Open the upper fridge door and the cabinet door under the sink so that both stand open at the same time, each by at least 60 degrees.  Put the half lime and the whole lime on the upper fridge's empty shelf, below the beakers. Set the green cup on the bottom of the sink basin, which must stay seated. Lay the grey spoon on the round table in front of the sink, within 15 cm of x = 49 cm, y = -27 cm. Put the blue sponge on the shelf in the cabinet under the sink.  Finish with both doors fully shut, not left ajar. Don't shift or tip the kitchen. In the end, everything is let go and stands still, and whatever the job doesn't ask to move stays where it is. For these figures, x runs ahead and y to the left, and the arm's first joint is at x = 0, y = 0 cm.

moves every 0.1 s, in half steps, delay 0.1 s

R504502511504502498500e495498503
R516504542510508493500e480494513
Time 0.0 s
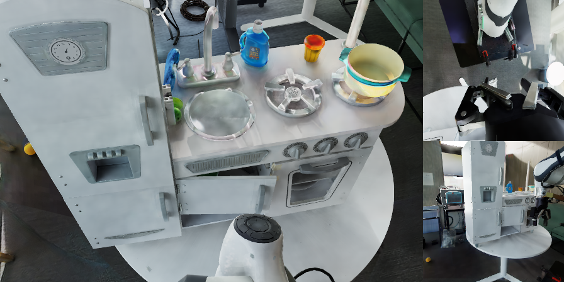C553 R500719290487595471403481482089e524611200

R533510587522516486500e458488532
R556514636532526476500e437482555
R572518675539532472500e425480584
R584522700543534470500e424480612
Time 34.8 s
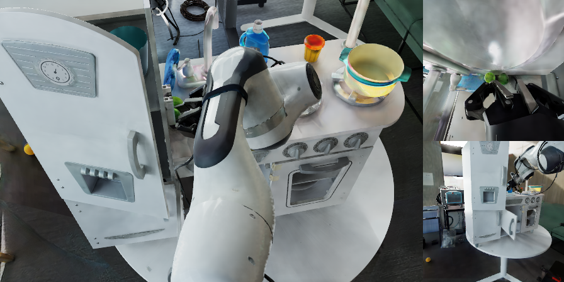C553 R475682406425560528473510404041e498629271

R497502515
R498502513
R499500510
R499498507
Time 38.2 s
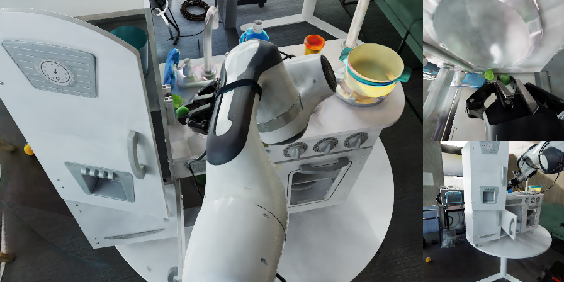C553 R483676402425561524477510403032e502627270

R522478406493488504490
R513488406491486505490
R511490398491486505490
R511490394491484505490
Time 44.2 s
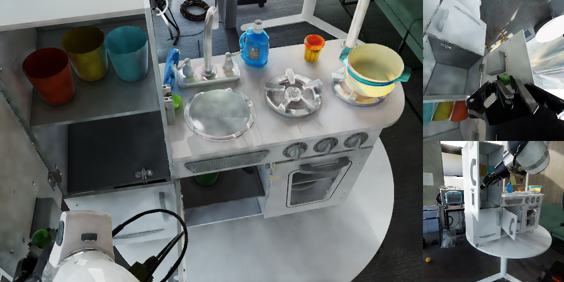C553 R424665326443561555431500428032e518613194

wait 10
R509504513
R522506527
R536510549497498499490
R547516565
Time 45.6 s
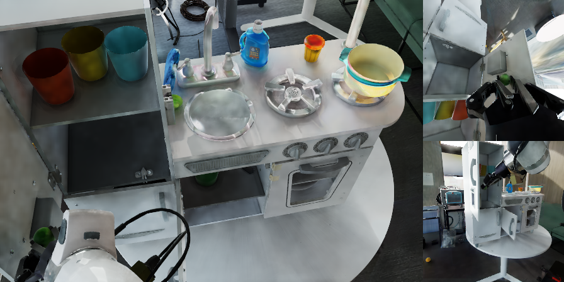C553 R427665328444561555430500429032e518612194

R549522578496494497490
R540524583497490499490
R526524586497490499490
R514526588498490501490
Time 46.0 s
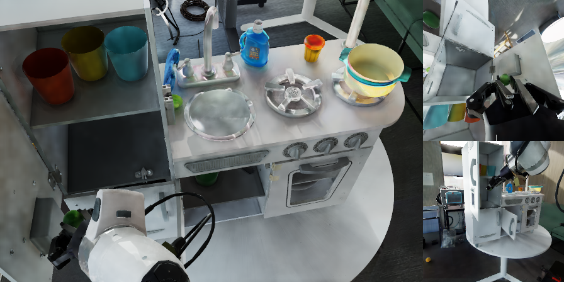C553 R437668338445562556429501429032e518611200

R499532590496490502490
R489538593496490502490
R478542594496492502490
R472546595499492503490
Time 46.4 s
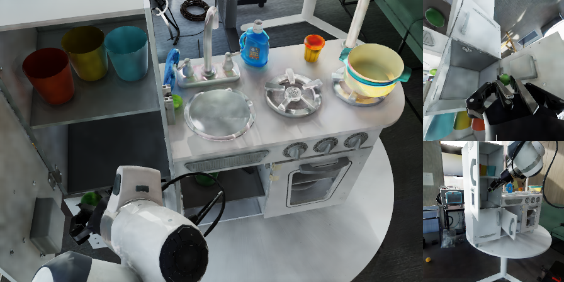C553 R440672349445563555430501429032e516609211

R462550594501494502490
R456552595501494502490
R453554594
R452554597
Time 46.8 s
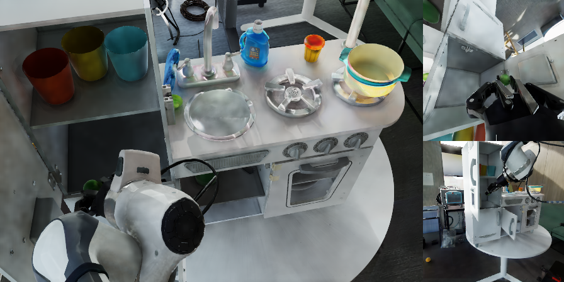C553 R436679360443563553431498428032e511609223

R453554598504500500490
R453556598506500499490
R453558598506500499490
R455558597506500499490
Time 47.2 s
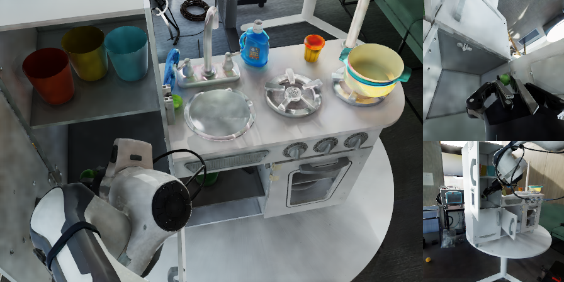C553 R430687371443563553431498428032e503611237

R456558599506502499490
R459556595506502499490
R465546578506500499490
R470544566506500499490
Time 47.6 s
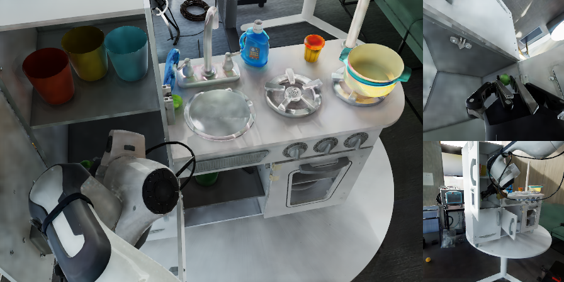C553 R426693380443563553430498428032e498614246

R475540559506500499490
R479536553506500499490
R480534547506500499490
R484530541506500499490
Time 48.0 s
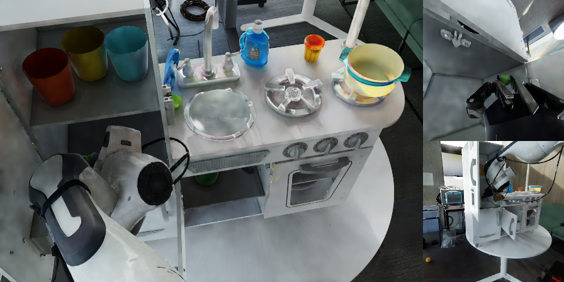C553 R424697386443563553430497429032e494617252

R487530534506500499490
R488530532505500497490
R488530529505500497490
R488530527505498497490
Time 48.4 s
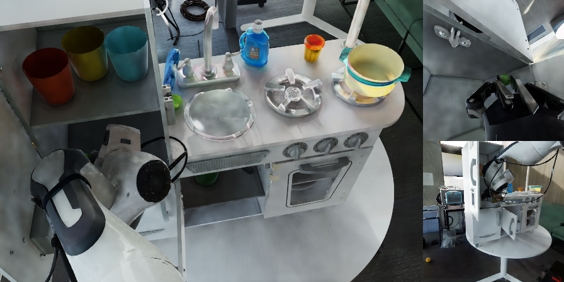C553 R423699388443563554430497429032e493619254

R488530527505498497490
R488526525506498499490
R491522521506500499490
R492518518
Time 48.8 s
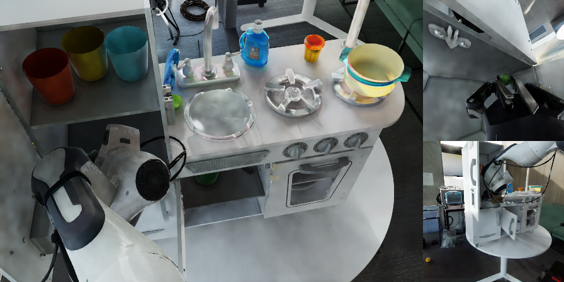C553 R422701390443562554430498429032e492620256

R492516515
R492514514
R493516513
R495514512
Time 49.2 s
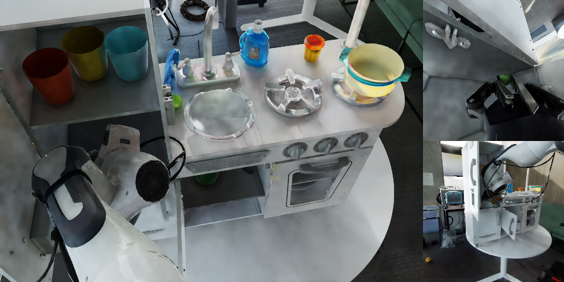C553 R422701390443562555430498429032e492621257

R496512509
R497506506
hold
R500496500
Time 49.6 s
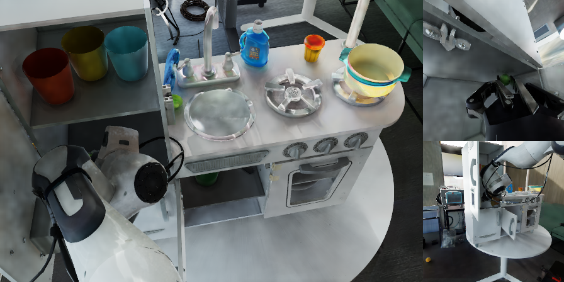C553 R422703392444562555430500429032e491622259

R499496498
R500496496
R500498496
R502500495
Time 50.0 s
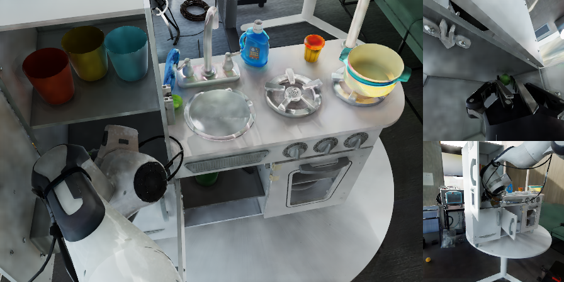C553 R421703392444561555430500429032e491622259

R502498495
R502500495
R502500495
R502500495
R502500495500500500514
R503500496499500498512
R503500496499500498512
R503500496499500498506
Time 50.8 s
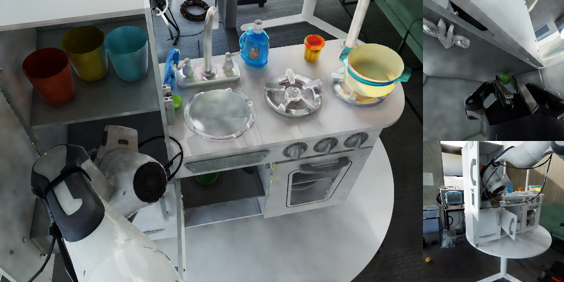C553 R421703392444561555430500429045e491622259

R503500496
R503500496
R503500496
R504500498
hold
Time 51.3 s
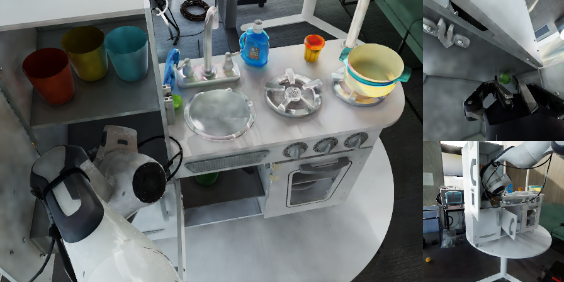C553 R421703392444562555430501428045e491622259

hold
hold
R512478489
R523454476
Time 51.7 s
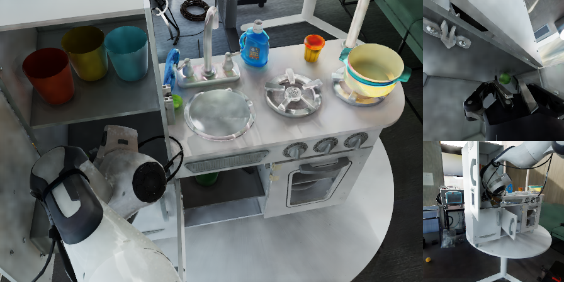C553 R422703392444562555430501429045e492621257

R538436457498498501500
R549428439
R555436425496494500500
R556448415493490499500
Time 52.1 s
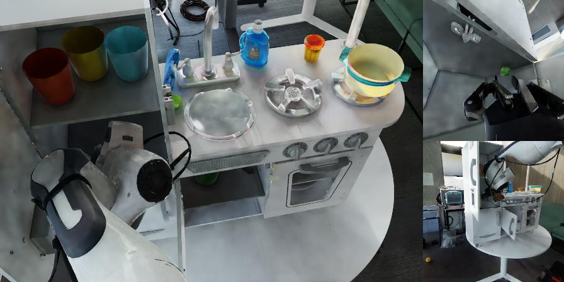C553 R428693387446562557429502430045e496617251

R540470431493490499500
R542474431493490499500
R547474431493490499500
R537480446496492500500
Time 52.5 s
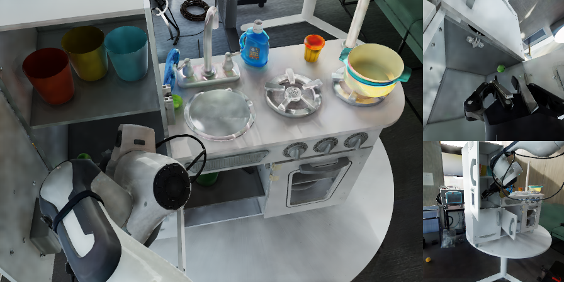C553 R435688378445564554431502428045e502612241

R546474447496492500500
R555468447496490500500
R544474460496490500500
R556470465496490500500
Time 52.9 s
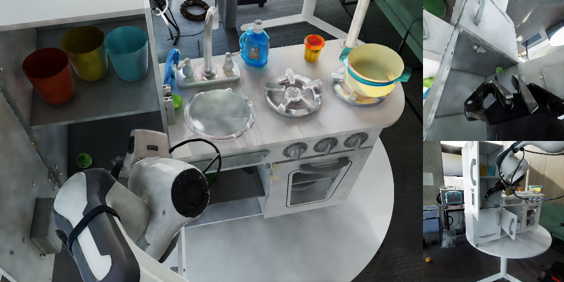C553 R443684372445565552432502426045e507610233

R565470469496490500500
R551476477496490500500
R560476485496490500500
R567474493497488499500
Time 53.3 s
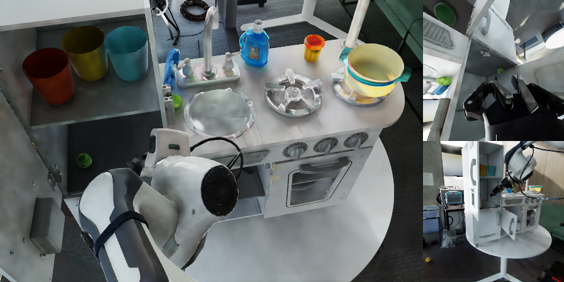C553 R452681368444566550434501425045e511609228

R579474503497488499500
R587472509499486498500
R590470515502484499500
R588466520502482499500
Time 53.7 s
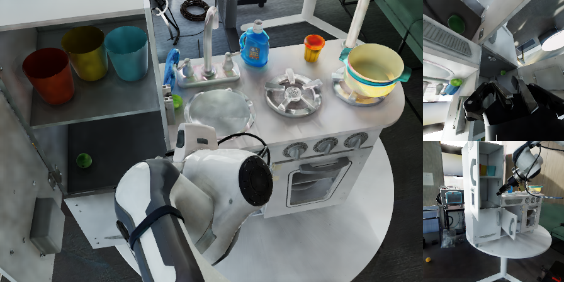C553 R465679368443568547436499423045e514609225

R586464524502482499500
R585464527504482498500
R582464537504480498500
R579466548504480498500
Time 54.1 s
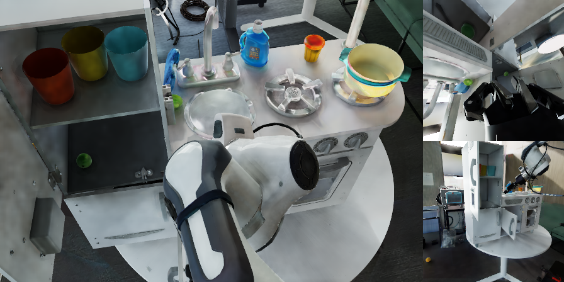C553 R479676369440568543440498420045e516609226

R564472572506476499500
R552480595506474499500
R523488613509470500500
R499492628510470501500
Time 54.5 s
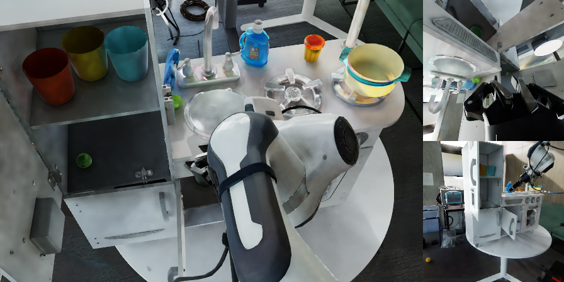C553 R490673375437568538447499415045e516610234

R478494635511470503500
R468496638512470505500
R464496635513470507500
R468496629513472507500
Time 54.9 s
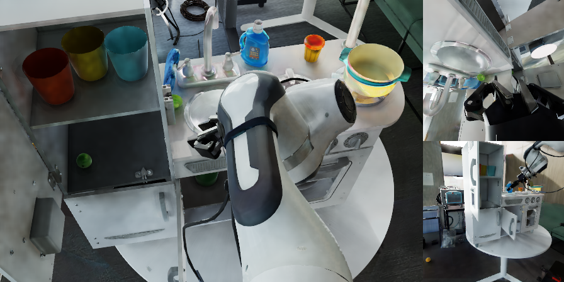C553 R487673390433567533456500410045e513615250

R475494605510476506500
R476492593510478506500
R476490581511480508500
R477488574511480508500
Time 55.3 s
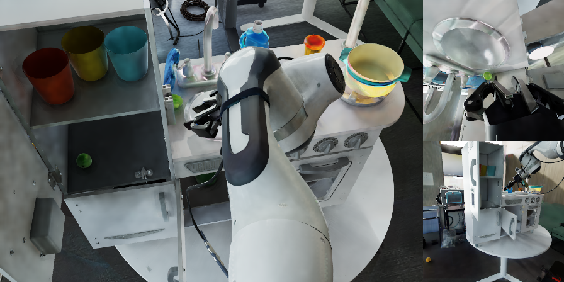C553 R485674401431566529462501407045e511621263

R477488567511482508500
R481490558509482509500
R482492551509484509500
R484492545509484509500
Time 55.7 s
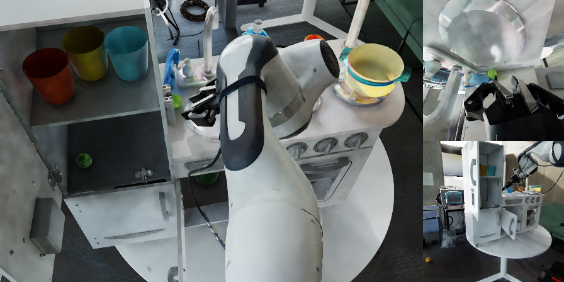C553 R484674407430566527466502406045e511626270

R483492544509486509500
R482490542509486509500
R483490539509486509500
R484492534507486510500
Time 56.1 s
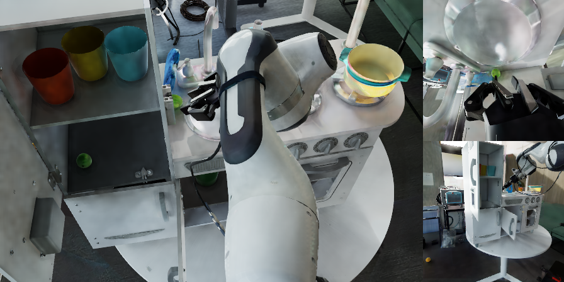C553 R483674410429565527468504405045e511629274

R486492528507488510500
R487492523507490510500
R487492518507490510500
R488490516506490511500
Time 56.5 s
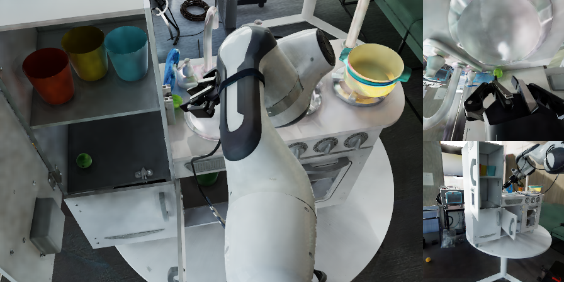C553 R483674412429565526469504405045e512632276

R487490514506490511500
R492492515507492508500
R496494514506494503500
R496492509504496500500
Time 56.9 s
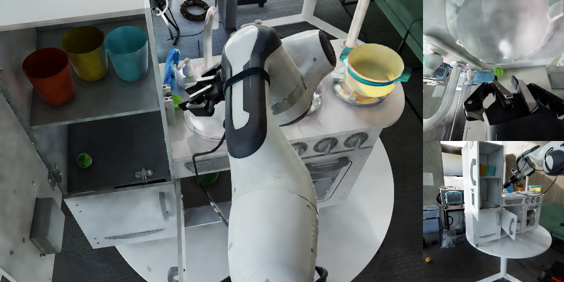C553 R482674413425562525472504404045e513633278

R495492503
R496492500
R498496496
R500500496
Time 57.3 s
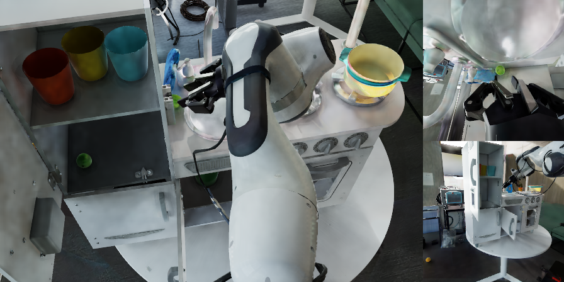C553 R481672414425561525473506404045e513635279

R502504495
R502504495
R502504495
R502504495
R502504495
R502504495
R503504496
R503502496
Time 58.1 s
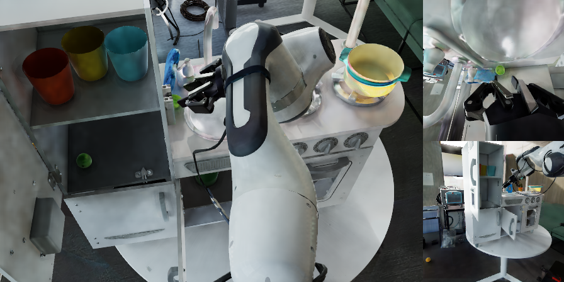C553 R481673414425561524473506404045e513635279

hold
hold
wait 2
R494512506
R486530512
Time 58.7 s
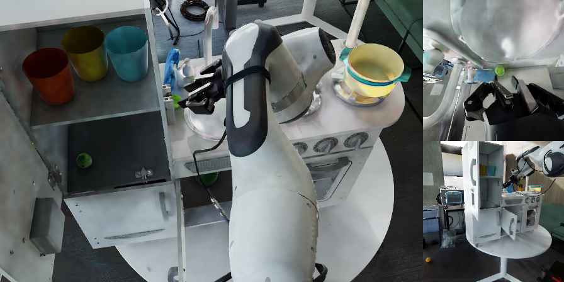C553 R481674413425562524473505404045e513635279

R478542519
R478546526
R480540529
R481534531
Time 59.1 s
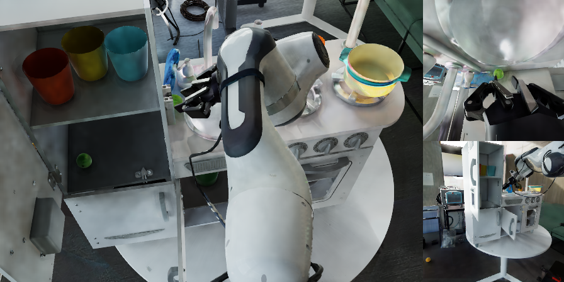C553 R478678414425562523473503404045e512635279

R481526531
R480520529
R483516527
R480516527
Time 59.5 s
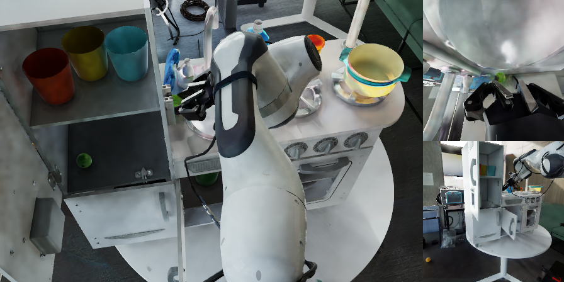C553 R477680415426563523473504404045e511636280

R476518527
R471520527
R470522525
R471520522
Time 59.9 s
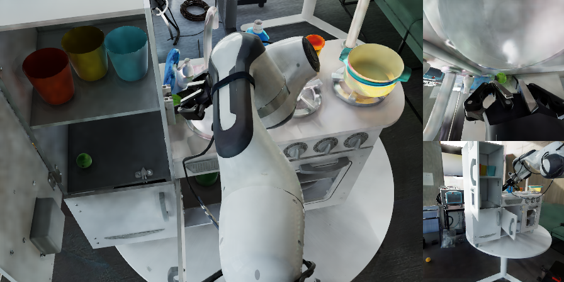C553 R476681416426563524472504404045e511636281

R477518521
R488512525
R495506523
R495504523
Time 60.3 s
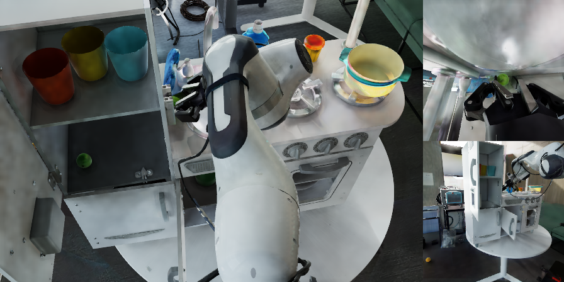C553 R473683415426563523473504404045e510637281

R495504523
R496504523
R496502518
R498500513
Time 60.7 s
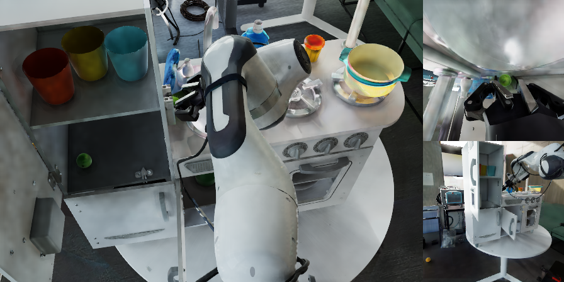C553 R473683418426563524473505404045e510638282

R498498508
R499498503
hold
hold
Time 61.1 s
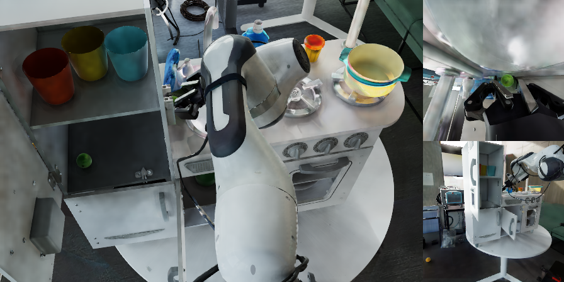C553 R473683419426562525473506404045e510639283

hold
hold
hold
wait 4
R500500496498500501460
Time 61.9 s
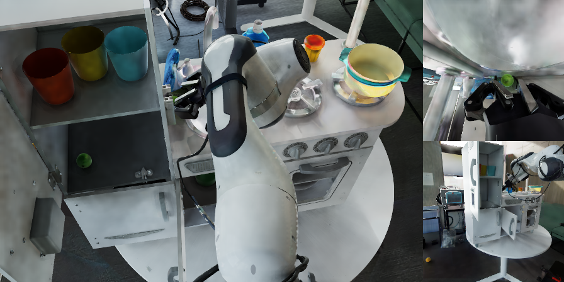C553 R473683419426562525473506404043e510639283

R500500496498500501460
R500500496498500501460
R500502496500500500469
R500502496500500500469
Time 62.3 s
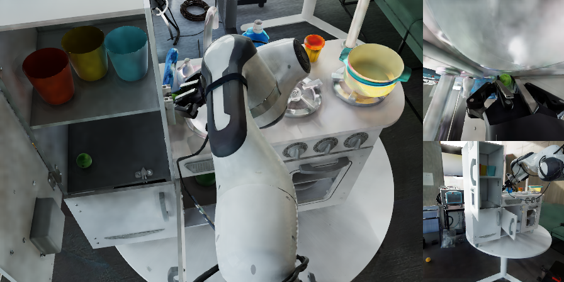C553 R473683419425562525473506404032e510639283

R500502496500500500469
R500502496
R500502496
R502502495
R503502496
R519484489
R539464483
R551454463497504499490
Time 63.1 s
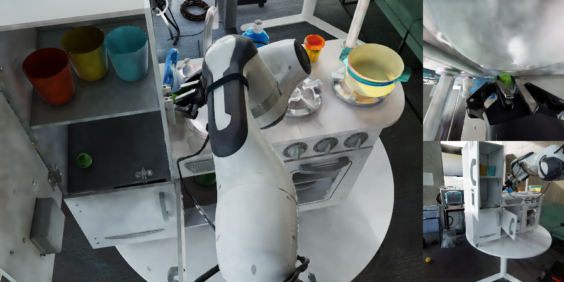C553 R474682418425561525472506404032e511637282

R556446444496508497490
R546456421495514496490
R533468402494520494490
R524482394493524492490
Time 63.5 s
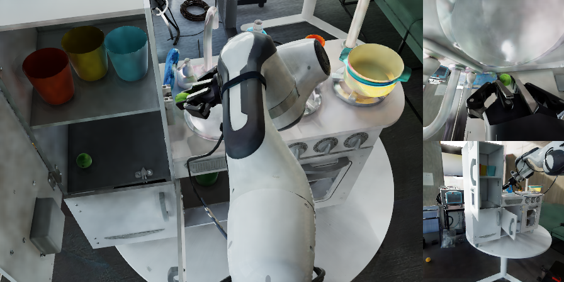C553 R481676410426561529466504406032e512628272

R518490390493528492490
R516494387493530492490
R518494387492532493490
R521492388492532493490
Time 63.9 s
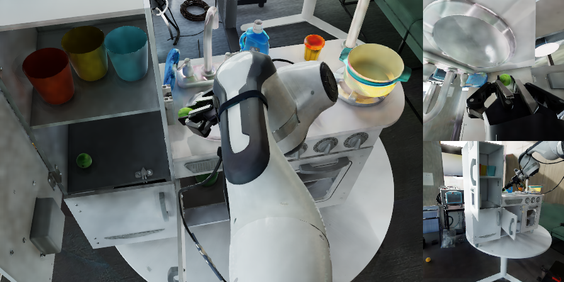C553 R482675398431563535457503410032e512618257

R525488391492532493490
R518486395493534495490
R513484398493536495490
R490488405495538496490
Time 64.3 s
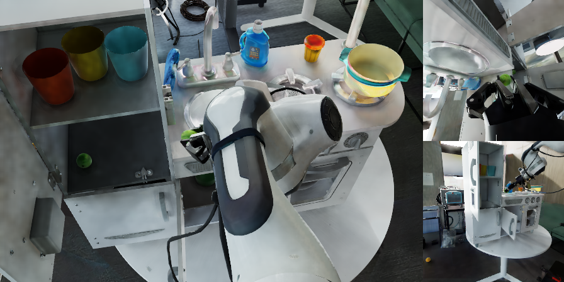C553 R484676383437566541445500416032e513611239

R473492412497538495490
R451496431498536496490
R439500447499534498490
R431502469502532499490
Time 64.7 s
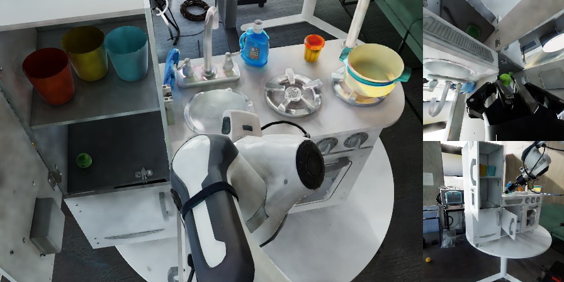C553 R477678370445567549433499426032e514609225

R428502485503530501490
R426502502504528503490
R424502514505526504490
R424502528506524506490
